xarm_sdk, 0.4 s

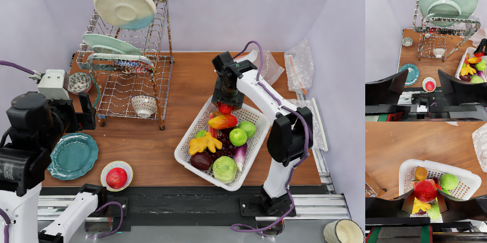R 357 -166 143, 32 -12 -94, -29 -96 3, 58. L 185 295 388, 91 0 -42, -1 -100 -1, 86. Camera -171 13 954, 49 -1 -87, 0 -100 1
right.set_servo_cartesian([356.6, -165.8, 143.2, 178.4, -19.8, -16.3])
right.set_gripper_position(580)
left.set_servo_cartesian([185.3, 295.1, 387.6, -178.9, -64.9, -1.5])
left.set_gripper_position(850)

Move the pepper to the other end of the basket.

right.set_servo_cartesian([367.8, -161.3, 135.9, 179.3, -20.6, -16.7])
right.set_gripper_position(177)
